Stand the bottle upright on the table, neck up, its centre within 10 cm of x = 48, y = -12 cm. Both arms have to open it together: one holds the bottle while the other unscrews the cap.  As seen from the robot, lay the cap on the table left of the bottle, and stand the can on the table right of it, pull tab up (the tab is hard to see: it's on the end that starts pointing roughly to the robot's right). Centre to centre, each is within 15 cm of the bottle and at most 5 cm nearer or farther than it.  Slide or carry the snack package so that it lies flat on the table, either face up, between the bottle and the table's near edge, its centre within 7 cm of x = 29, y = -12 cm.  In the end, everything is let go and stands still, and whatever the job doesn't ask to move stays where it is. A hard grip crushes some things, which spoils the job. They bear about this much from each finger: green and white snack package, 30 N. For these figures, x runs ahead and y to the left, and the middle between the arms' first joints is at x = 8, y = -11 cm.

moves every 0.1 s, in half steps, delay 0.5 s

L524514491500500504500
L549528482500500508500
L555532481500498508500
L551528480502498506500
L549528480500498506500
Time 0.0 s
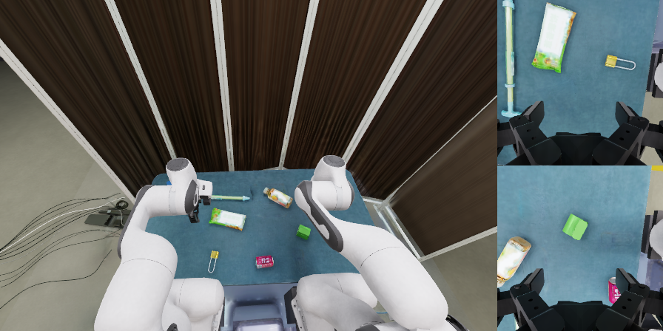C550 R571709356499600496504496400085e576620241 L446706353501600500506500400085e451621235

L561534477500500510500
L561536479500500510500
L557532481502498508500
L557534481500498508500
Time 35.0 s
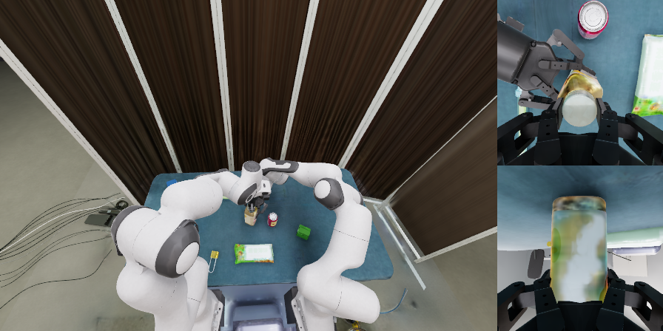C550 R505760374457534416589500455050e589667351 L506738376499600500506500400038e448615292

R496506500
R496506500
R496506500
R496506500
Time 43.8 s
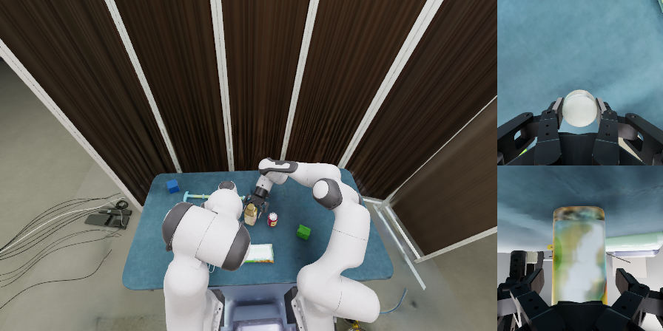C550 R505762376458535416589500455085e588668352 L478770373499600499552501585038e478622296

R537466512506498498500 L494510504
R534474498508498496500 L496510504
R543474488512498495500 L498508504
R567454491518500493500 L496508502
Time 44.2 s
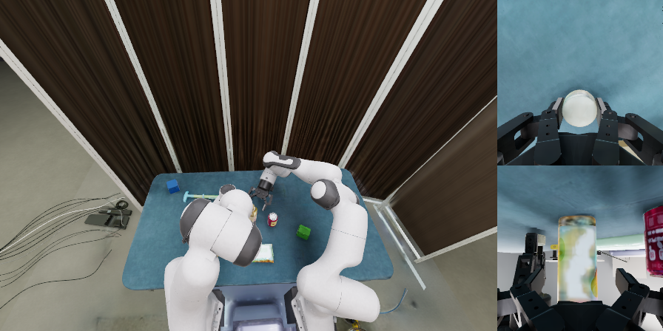C550 R514758387458539418589500455085e589670352 L479776374500600500552501585038e485627301

R548458492510500494500 L494506502
R537472490510500494500 L498504504
R541476490512498495500 L496502504
R563456491516500493500 L496502504
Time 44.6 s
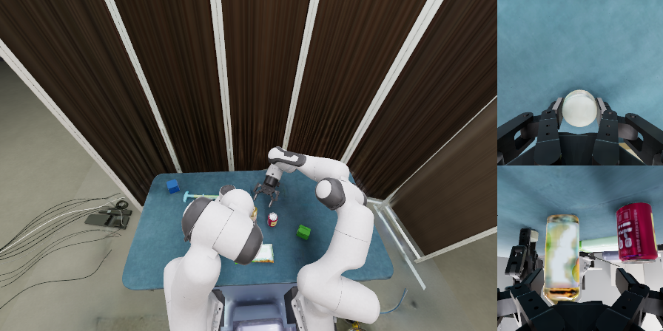C550 R522754389460545420590500456085e591663349 L479778374500600499552500585038e485627302

R548460492510500494500 L496502504
R537472490510498494500 L496500504500500502528
R541476490512498495500 L498498502500500500528
R563458489518500493500 L498496500500500500528
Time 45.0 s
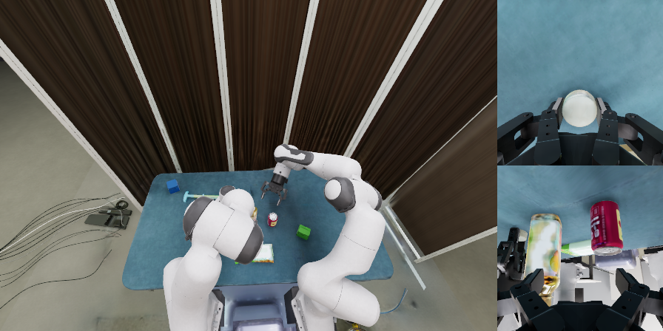C550 R533748388462554425589500455085e594651342 L479779374500600500552500585038e486628302

R546462492512500495500 L500496498500500500520
R533470490510500494500 L500470498500500500511
R536474492512498495500 L498444498
R553466491512500495500 L498440496
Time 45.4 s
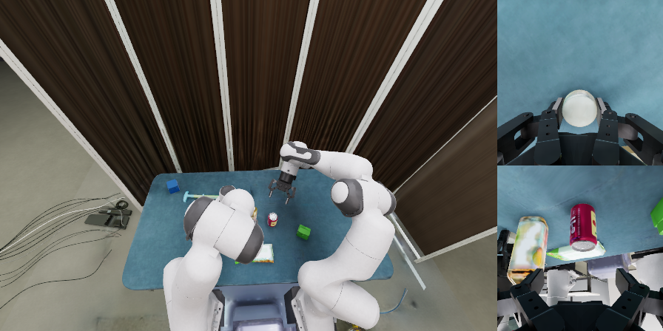C550 R543743387466563430590500456085e595641334 L478779374500600500552500585041e486628302

R528474491 L487442489498500500520
R494494496 L477442487498500502520
R488502497 L483440485498498500517e422464456
R496492500 L471446483500498500508e434470451
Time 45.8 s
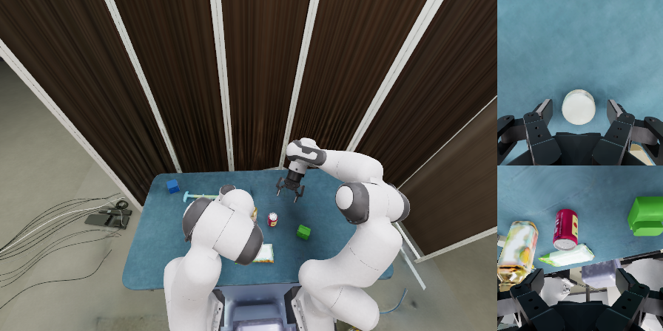C550 R554737386469571437590500456085e594632325 L478775375499600500552500585065e484626301

R500490498 L461448480
R498492498 L459448476e536496422
R498496498 L449436474e553502406
L447428475e553506402
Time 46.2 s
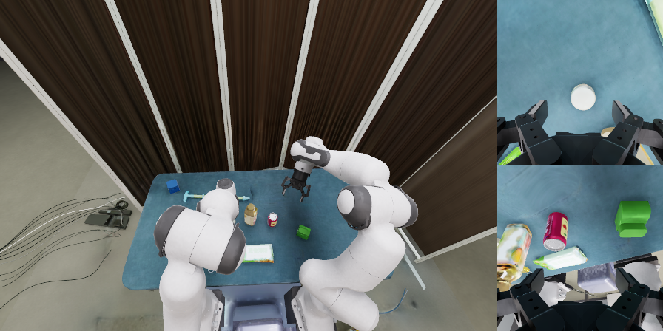C550 R558734385470574440589501455085e593628320 L475761373500600500551500586085e473618291

L459440476
L463456476
L463464480
L465462482
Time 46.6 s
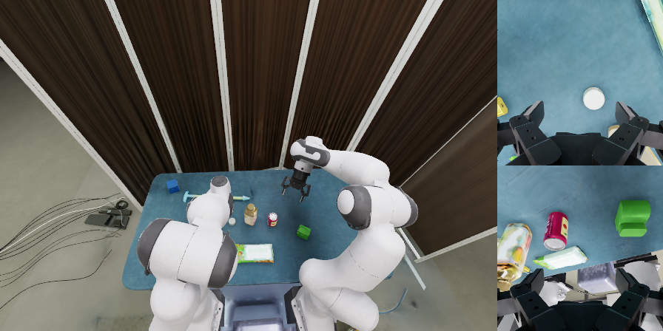C550 R559733385470574440590500455085e593628320 L469754371498600500551501586085e470616283

L479472485
L485480487
L485484489
L484484491
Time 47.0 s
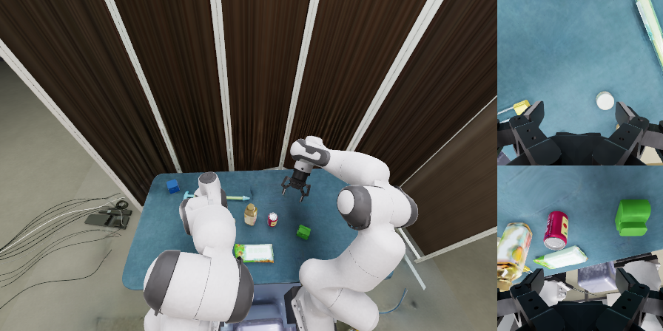C550 R559733385470574440590500455085e593628320 L460743367499600500551500586085e479618268

L490488492
L492490492
L490490492
L488490491
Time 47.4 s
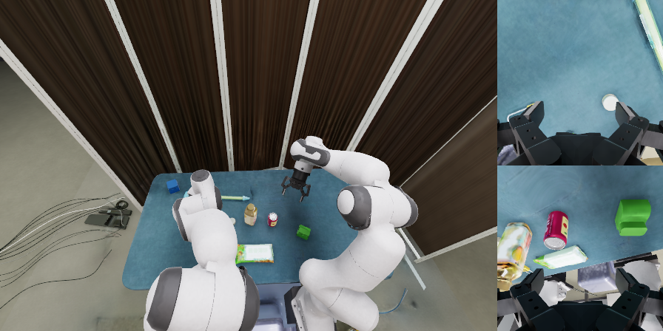C550 R559733385470574440589500455085e593628320 L455737365499600500551500586085e481619262

L490490492
L494494494
L498498496
hold
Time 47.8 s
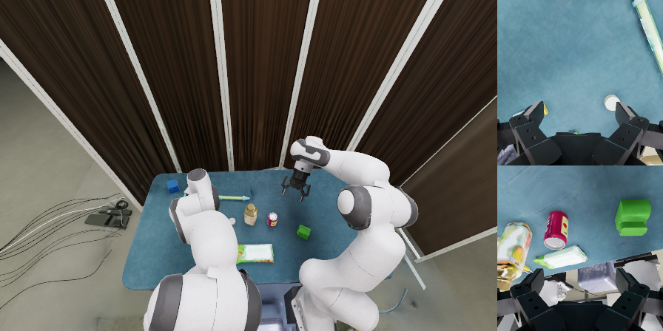C550 R559733385470574440589500455085e593628320 L453734364499600500551500586085e483620260

hold
hold
hold
hold
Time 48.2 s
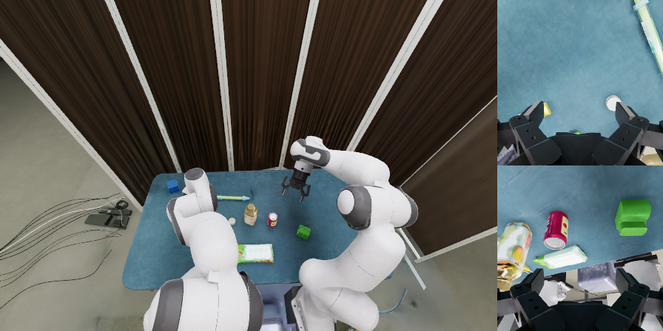C550 R559733385470574440589500455085e593628320 L451732363499600500551500586085e483621258

hold
hold
hold
hold
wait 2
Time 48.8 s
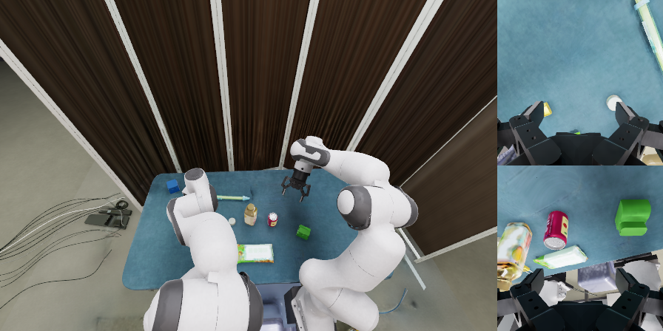C550 R559733385470574440589500455085e593628320 L451732363499600500551500586085e483621258

hold
hold
hold
hold
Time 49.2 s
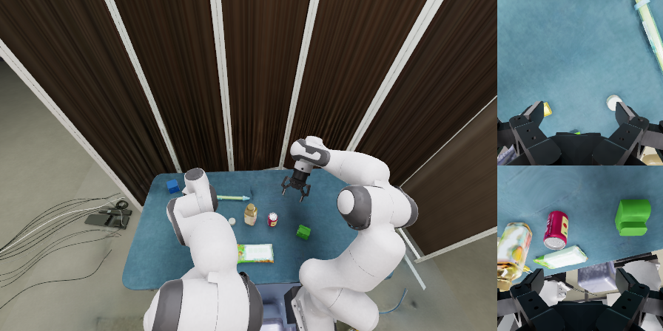C550 R559733385470574440589500455085e593628320 L451732363499600500551500586085e483621258

hold
hold
hold
hold
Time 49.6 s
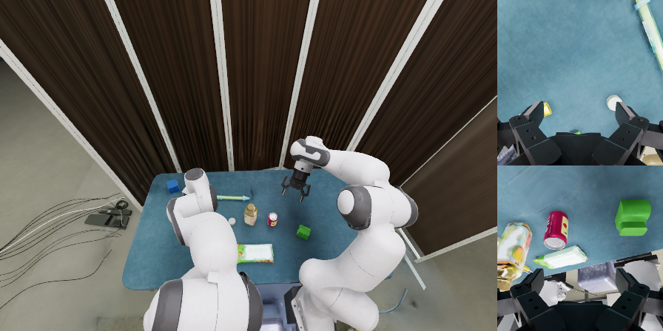C550 R559733385470574440589500455085e593628320 L451732363499600500551500586085e483621258

done
